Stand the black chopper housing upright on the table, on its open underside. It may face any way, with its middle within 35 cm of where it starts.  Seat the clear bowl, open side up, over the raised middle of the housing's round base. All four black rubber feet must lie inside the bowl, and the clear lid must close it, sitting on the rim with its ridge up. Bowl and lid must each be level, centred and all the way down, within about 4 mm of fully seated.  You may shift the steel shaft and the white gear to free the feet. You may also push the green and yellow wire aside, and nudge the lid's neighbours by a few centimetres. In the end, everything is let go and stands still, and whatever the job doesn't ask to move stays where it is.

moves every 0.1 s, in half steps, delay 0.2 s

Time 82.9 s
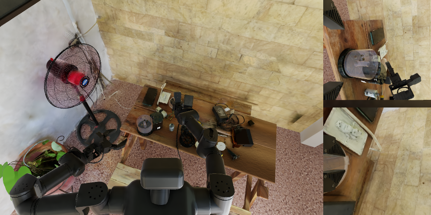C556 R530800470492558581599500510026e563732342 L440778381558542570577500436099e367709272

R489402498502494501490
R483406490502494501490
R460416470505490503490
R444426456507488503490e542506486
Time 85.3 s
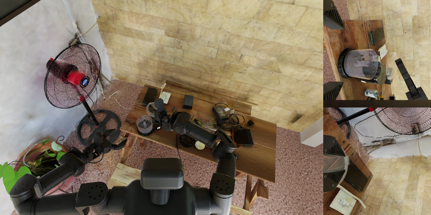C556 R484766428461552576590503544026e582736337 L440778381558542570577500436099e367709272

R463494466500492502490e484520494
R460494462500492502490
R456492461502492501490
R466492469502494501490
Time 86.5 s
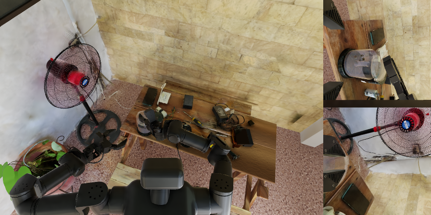C556 R470770414453550573585503553026e577742334 L440778381558542570577500436099e367709272

R493506496500498502490
R496502499
hold
R503496503
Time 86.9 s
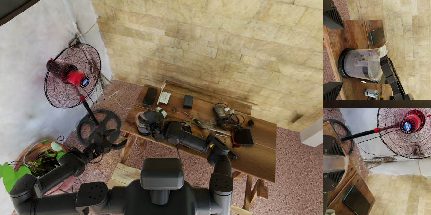C556 R468772413452550572584504554026e577743334 L440778381558542570577500436099e367709272

R502496501
R500496502
R500496502
hold
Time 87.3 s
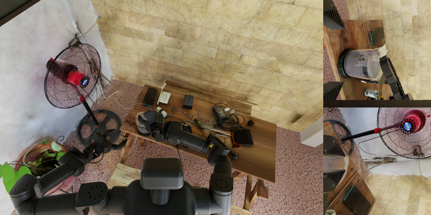C556 R469772413452550572584504554026e577743334 L440778381558542570577500436099e367709272

hold
R501502498
R504506493
R503514493
R501518496
R503520497
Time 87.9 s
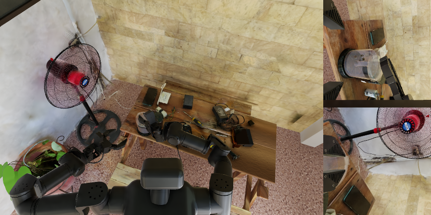C556 R469772412452549572584504554026e578744333 L440778381558542570577500436099e367709272

R508524498
R503518503
R497512505
R495508505
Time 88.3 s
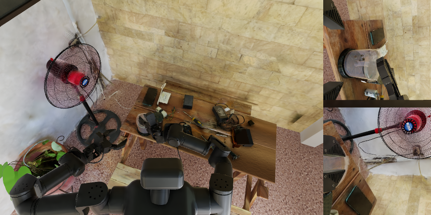C556 R470775412452549572584504554026e578745332 L440778381558542570577500436099e367709272

R497510503
R499512502
R498514500
R498516500494500491490
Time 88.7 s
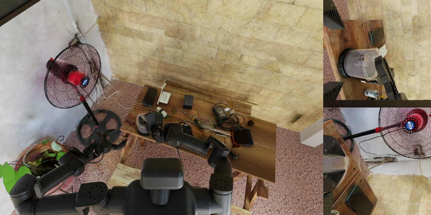C556 R469777413452549572584504554026e577745333 L440778381558542570577500436099e367709272

R498516500490500486490
R497504503493500489490
R501502504494500493490
R503502503497500497521
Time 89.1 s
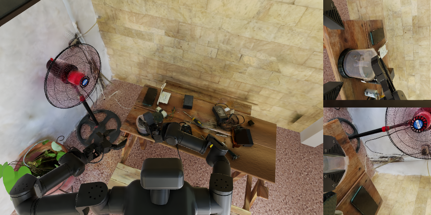C556 R468780413455556570584501554026e575744334 L440778381558542570577500436099e367709272

R503498505500500498521
R501500504500502500518
R500500502500502500508
hold
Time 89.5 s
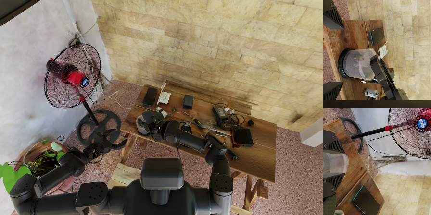C556 R469780413456557569584500554044e574743335 L440778381558542570577500436099e367709272

hold
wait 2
R510478491
R520452481
R543424482
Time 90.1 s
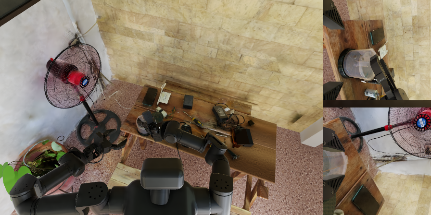C556 R469779412457558569585500553046e575742335 L440778381558542570577500436099e367709272

R562414483
R575410488e559480490
R575410486e556480487
R546446493
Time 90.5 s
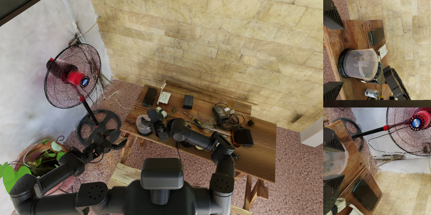C556 R481764408456558569584500554046e583738334 L440778381558542570577500436099e367709272

R515480501
hold
hold
hold
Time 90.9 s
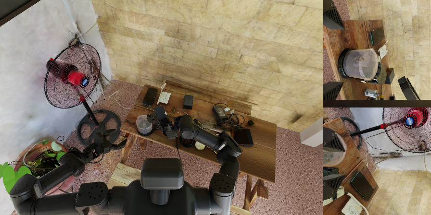C556 R486758407457557569585500553046e588737333 L440778381558542570577500436099e367709272

hold
hold
hold
hold
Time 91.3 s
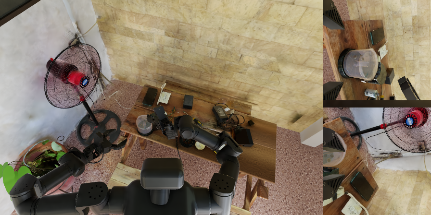C556 R486757407456557569585500553046e588737333 L440778381558542570577500436099e367709272

hold
hold
hold
hold
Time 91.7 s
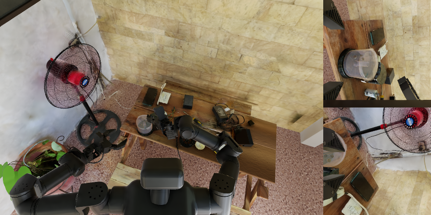C556 R486757407456557569585500553046e588737333 L440778381558542570577500436099e367709272

hold
